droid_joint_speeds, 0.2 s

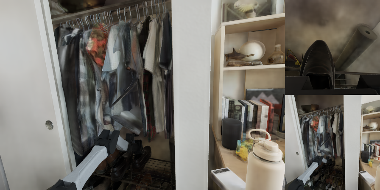R joints 20 174 128 17 15 -12, 660 178 -150, 88 4 -47, 21 -93 31, 26. Camera -111 -440 492, 79 59 -18, 59 -80 -6

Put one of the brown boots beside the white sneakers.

[0.03, -0.32, -0.09, -0.09, 0.02, 0.02, 0.65]
